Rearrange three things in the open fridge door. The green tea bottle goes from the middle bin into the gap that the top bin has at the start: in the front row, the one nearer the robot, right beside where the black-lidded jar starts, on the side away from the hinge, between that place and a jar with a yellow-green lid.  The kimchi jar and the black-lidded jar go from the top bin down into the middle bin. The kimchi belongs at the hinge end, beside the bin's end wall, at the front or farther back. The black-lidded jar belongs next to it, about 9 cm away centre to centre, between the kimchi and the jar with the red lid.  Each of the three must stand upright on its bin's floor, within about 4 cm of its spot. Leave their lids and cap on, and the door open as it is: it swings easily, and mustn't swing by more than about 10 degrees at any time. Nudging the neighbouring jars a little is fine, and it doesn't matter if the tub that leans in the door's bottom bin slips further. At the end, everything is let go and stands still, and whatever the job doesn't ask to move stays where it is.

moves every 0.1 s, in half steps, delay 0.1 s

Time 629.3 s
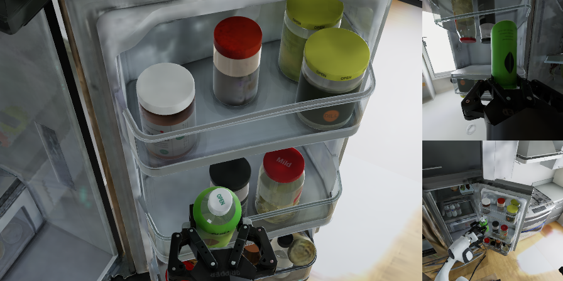C556 R502686352489510599401494489057e541727191

R544328513495494491490
R530352517499494494490
R526342527499492494490
R525338531497492493490
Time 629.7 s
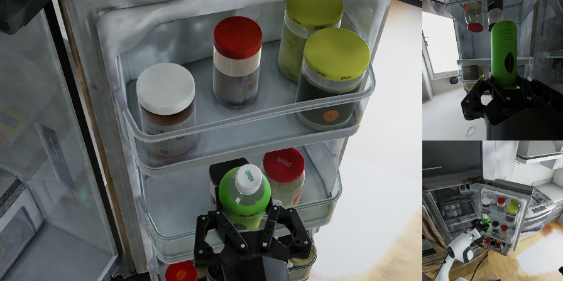C556 R511670352488516598401496488057e550722196

R531320532497490493490
R518346523501490496490
R520338526498490498490
R520334526497490495490
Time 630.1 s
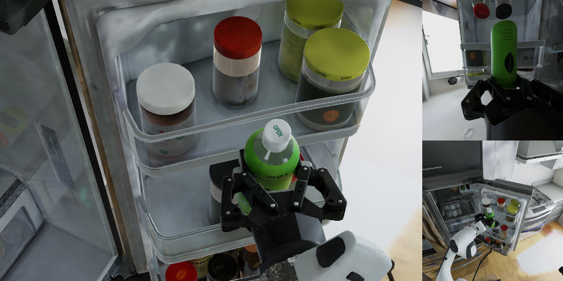C556 R518654356487520597401497487057e554715206

R509358518501490496490
R515344521501490496490
R518338523500488498490
R517344521500488498490
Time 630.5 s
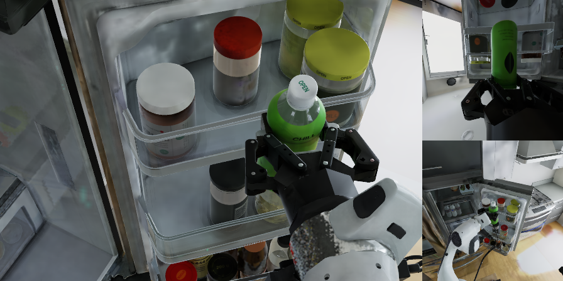C556 R524640358486525596401498486057e555709216

R513350520502488498490
R496384513505490497490
R482414509507492497490
R475434502508492499490
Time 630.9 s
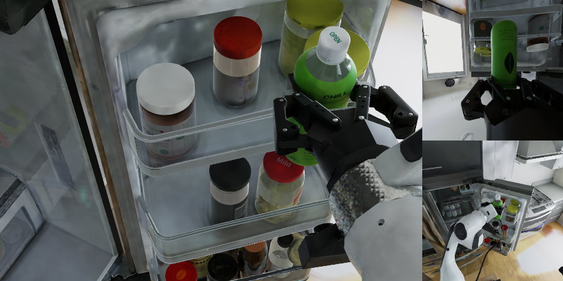C556 R529628361484528595401498484057e554704226

R476446496508492499490
R479452490508492499490
R480454488508492499490
R484458487508494501490
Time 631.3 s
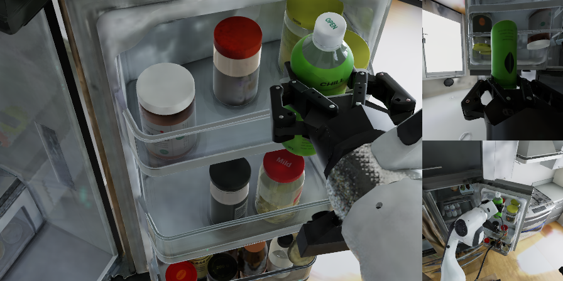C556 R527625362483527595402499482057e553703229

R489468490506496501490
R495480495
R496492497
hold
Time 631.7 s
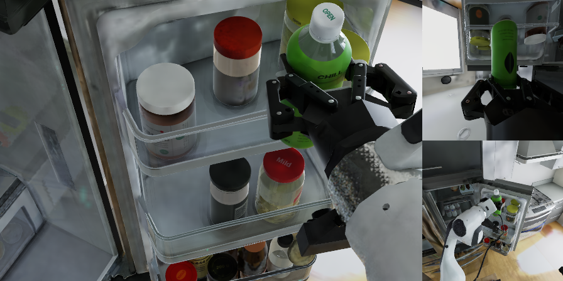C556 R526621361481524595402499481057e552702230

hold
R502504500
R502504498
R502502498
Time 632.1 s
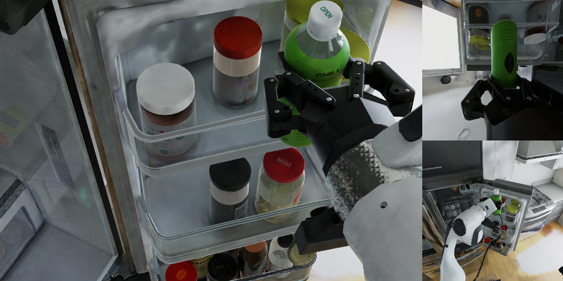C556 R525621361481525595402499480057e552702231

R502502498
R496504524
R490504549
R483504576
R480500598
R484492583
R485486581
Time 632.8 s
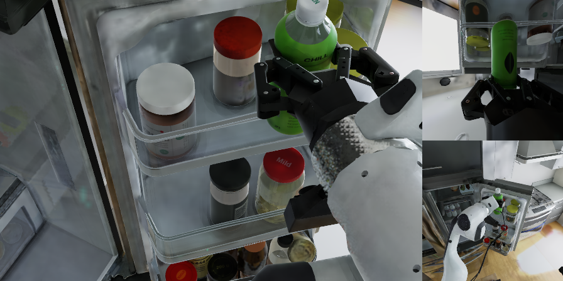C556 R523624369481527595402499481057e550701236

R485482577
R484486570
R486494571504500501490
R489516555500500500490
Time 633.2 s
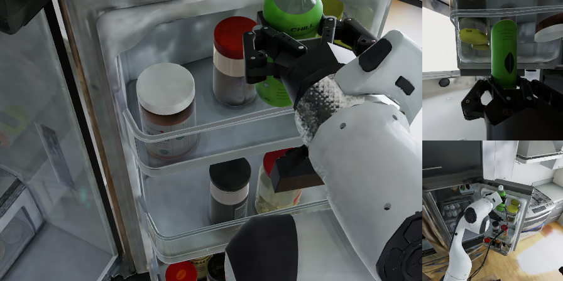C556 R520625381482527594402499481057e547699244

R493536539496500497490
R496552524494500497490
R500562514492500499490
R503576507492500499490
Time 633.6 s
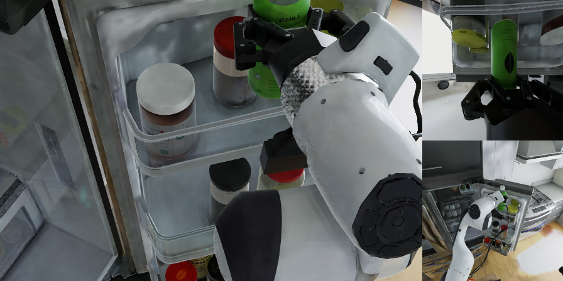C556 R519630387482531594402499482057e546699247

R504582501494500499490
R507564495
R508560489498500500490
R511554486
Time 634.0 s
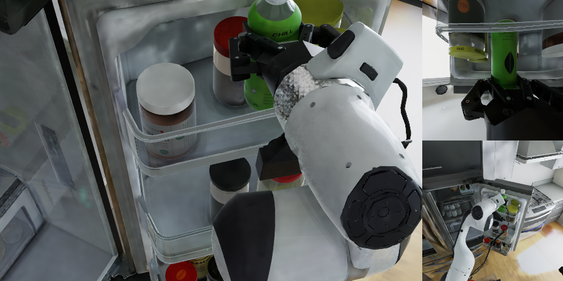C556 R518640389482535592402499481057e547699245

R511552486
R508546487
R508542487
R508536487
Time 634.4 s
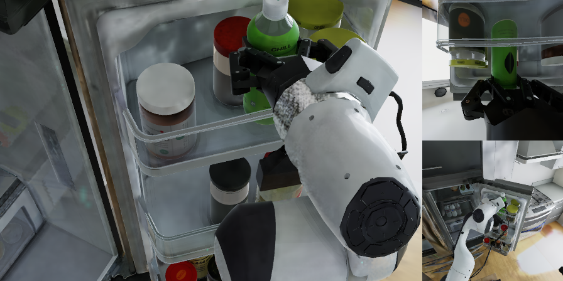C556 R518646389481537591402499480057e549699241

R510532488502504498490
R510530488
R510528488
R508526489
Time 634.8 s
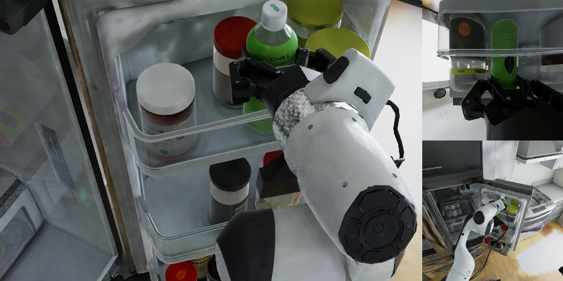C556 R518650389481538591402499480057e550700239

R508522489
R508516489
R508510489
R508510489
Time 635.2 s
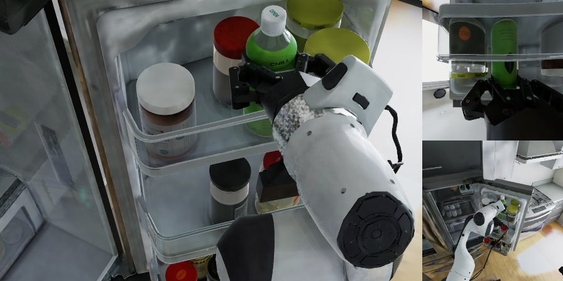C556 R518652389481537591402499480057e550700237

R508510489
R508510491
R507510493
R507510495
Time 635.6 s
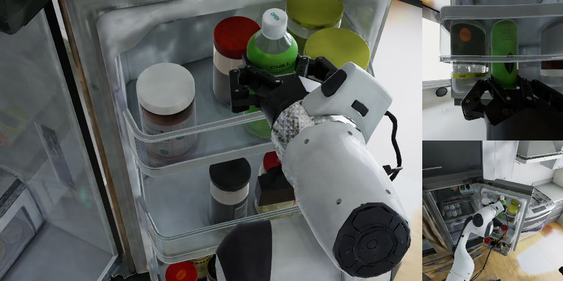C556 R518652388482535592402500481057e551701236

R506510499
R504510503
R503508505
R501508504496500497514
